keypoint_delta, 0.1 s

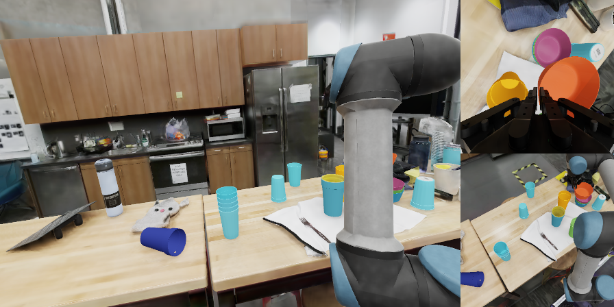R 529 274 908, 19 97 -17, 71 -25 -66, 4. Camera 495, -2 24 97, 100 10 0

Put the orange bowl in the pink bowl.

R547551528502498496495500502
